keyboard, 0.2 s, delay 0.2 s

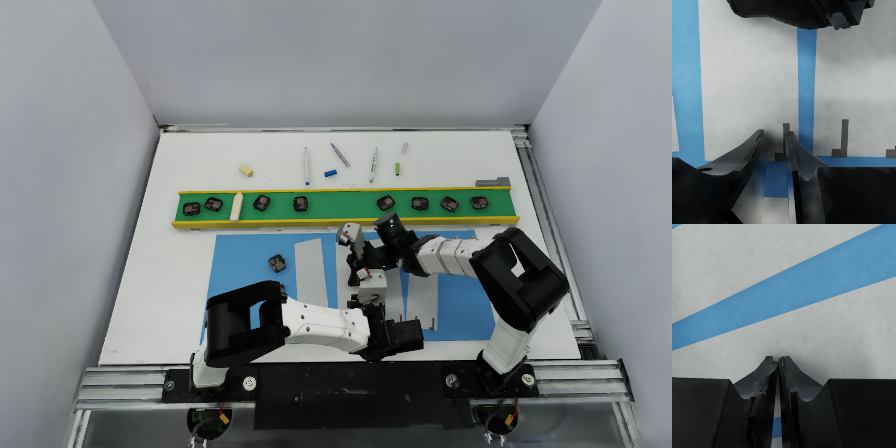R 32 940 404, -76 64 4, 27 26 93, 0. L 57 937 305, -4 71 70, 100 4 2, 15. Camera 962, -1 86 52, 100 1 0

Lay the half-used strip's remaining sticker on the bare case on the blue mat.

L> s1
